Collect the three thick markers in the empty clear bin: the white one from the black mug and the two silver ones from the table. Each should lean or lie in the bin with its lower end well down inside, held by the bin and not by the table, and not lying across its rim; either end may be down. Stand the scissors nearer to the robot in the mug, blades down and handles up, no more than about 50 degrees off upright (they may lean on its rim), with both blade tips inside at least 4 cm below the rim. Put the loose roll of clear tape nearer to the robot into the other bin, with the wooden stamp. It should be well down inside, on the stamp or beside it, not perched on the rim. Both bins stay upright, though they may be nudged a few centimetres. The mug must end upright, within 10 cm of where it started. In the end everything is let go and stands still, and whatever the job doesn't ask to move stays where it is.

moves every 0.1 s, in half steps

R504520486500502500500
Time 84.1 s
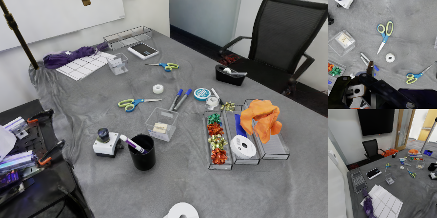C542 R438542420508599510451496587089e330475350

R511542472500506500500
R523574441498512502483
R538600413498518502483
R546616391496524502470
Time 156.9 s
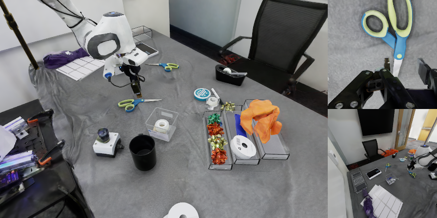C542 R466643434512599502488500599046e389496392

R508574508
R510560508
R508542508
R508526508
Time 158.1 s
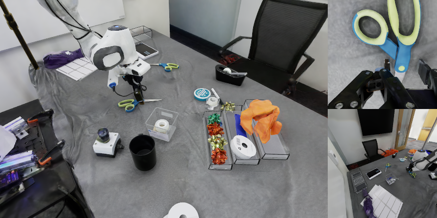C542 R467654435513599501487500599046e394503397

hold
hold
hold
hold
R500500498502498500460
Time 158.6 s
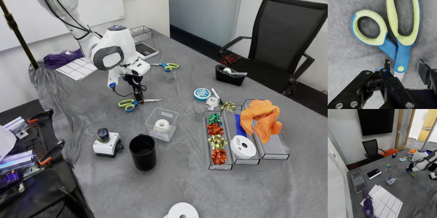C542 R467654435513599502487500599045e394503397

R500500498502498500460
R500500498500498502460
R498502492500500502466
R496504490498500502476
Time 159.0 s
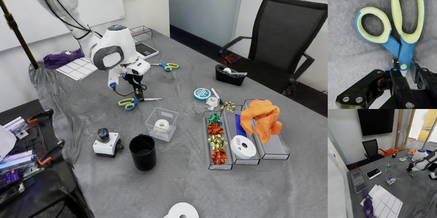C542 R467654436513599503486499599021e394503396

R496504490498500502479
R494504492498500502479
R494504492498500502479
R494504492
R496504492
R494504492
R494504492
R494482490
R496462490
R494430478498500508490
R493398468498500512490
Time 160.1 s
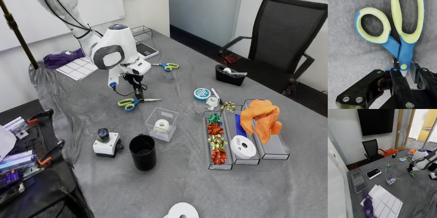C542 R467652434511599501486501599021e393502395

R491358452498502522490
R487330438499502530490
R484326414499502540490
R484334396499502546490
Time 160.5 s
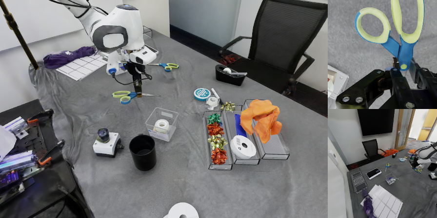C542 R467633422495600498487501599021e388492385

R485356380497502550490
R487380372497502554490
R489402366497502556490
R493414362497504556490
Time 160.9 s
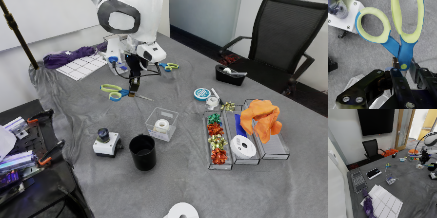C542 R463616399466594495488500599021e388489375

R499426360495504556490
R505436358495504556490
R511446356495502554490
R513454350493502552490
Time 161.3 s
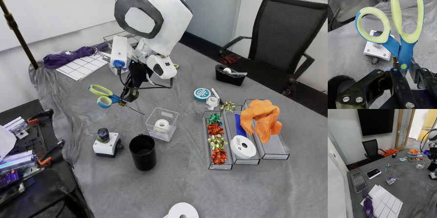C542 R460606375440580496491498600021e396494370

R517468346491500546490
R517476346491500542490
R519488374491498530490
R520496400492498522490
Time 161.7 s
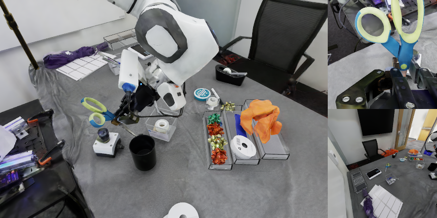C542 R459605353425566497493496600021e406504364

R519494444492496512490
R519488476492496506490
R518482494492496502490
R516478498492496500490
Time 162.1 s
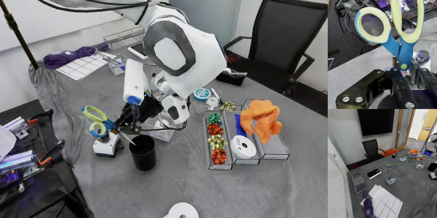C542 R460606348423563497493496600021e410509363

R514478498492496500490
R512480498492496500490
R510486500492496500490
R506492500494498500490
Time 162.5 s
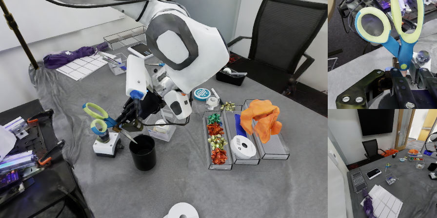C542 R462604348423563494491498600021e410509363

hold
hold
hold
hold
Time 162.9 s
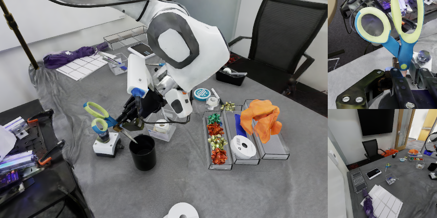C542 R462604348423563493490500600021e410509364

hold
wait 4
R508524502
R516550502
R526582505
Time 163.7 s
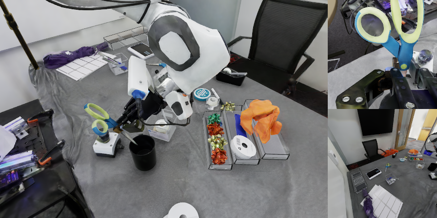C542 R462606347422562492491500600021e411511364

R538608505
R540610507
R540602509
R538582509504504496490
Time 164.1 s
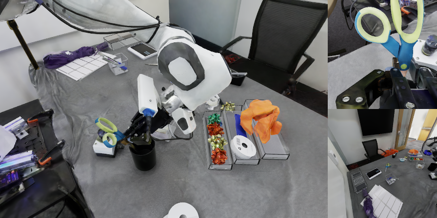C542 R465619347421561491489502599021e416520364

R536564509504504494490
R530542509504504492490
R522526506506504492490
R518516506506506492490
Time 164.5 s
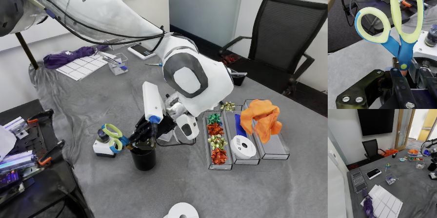C542 R467624347421561490489502599021e419526364

R514512506506506494490
R512514506506506494490
R510514508506504494490
R508514506504504496490
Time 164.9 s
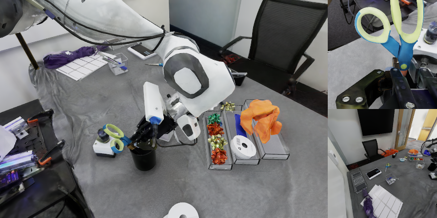C542 R468625348422562492490501600021e419526364

R506510504
R504506504
R502504502
hold
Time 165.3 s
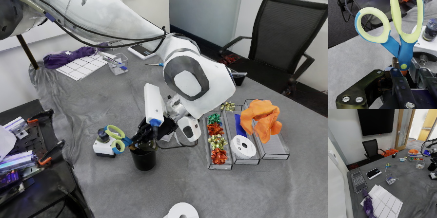C542 R469626348423563493491500600021e419526363

hold
hold
hold
R500498500500500500515
R498498500500500500515
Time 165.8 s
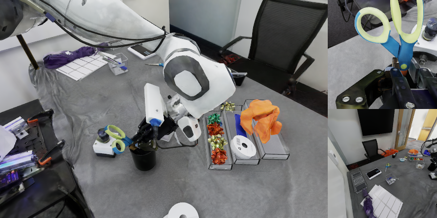C542 R469626348423563493491500600025e419526363

R498498500500500500515
R498498500500500500508
hold
hold
